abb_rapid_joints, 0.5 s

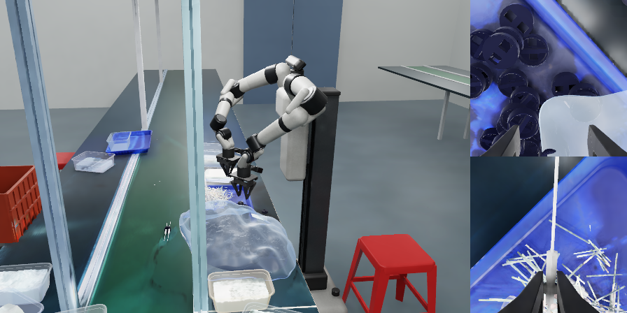R joints -66 25 -83 -103 -57 -57 -56, 293 13 91, 1 -2 -100, -71 70 -2, 7. L joints -64 87 -93 -128 -34 -4 -51, 252 247 91, 2 -1 -100, -71 71 -2, 40. Camera 449 1797 833, -10 -93 -34, -99 10 0
T_ROB_R: MoveAbsJ [-65.8,25.4,-82.8,-103.3,-57.4,-57.3,-55.7], vmax, fine, tool0;
T_ROB_R: g_MoveTo 7.5;
T_ROB_L: MoveAbsJ [-63.6,86.8,-93.4,-127.6,-34.1,-3.6,-50.8], vmax, fine, tool0;
T_ROB_L: g_MoveTo 39.6;

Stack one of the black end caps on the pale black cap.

T_ROB_R: MoveAbsJ [-67.6,34.1,-82.8,-107.4,-55.9,-55.5,-54.2], vmax, fine, tool0;
T_ROB_R: g_MoveTo 2.0;
T_ROB_L: MoveAbsJ [-65.9,77.9,-89.6,-117.5,-28.4,-6.3,-53.1], vmax, fine, tool0;
T_ROB_L: g_MoveTo 40.1;
